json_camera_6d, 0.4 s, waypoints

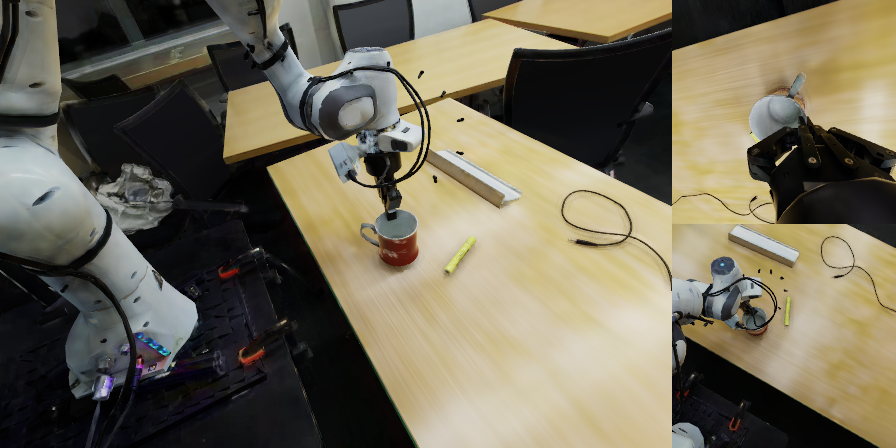R 123 -23 797, 20 80 56, -17 -53 83, 5. Camera 628, -18 -73 -66
{"arm": {"position": [0.123, -0.023, 0.797], "rotation": [-0.965, 0.260, -0.029, -0.169, -0.533, 0.829], "gripper": 0.005}}

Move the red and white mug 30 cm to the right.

{"arm": {"position": [0.173, 0.075, 0.644], "rotation": [-0.794, 0.504, -0.340, -0.550, -0.357, 0.755], "gripper": 0.000}}
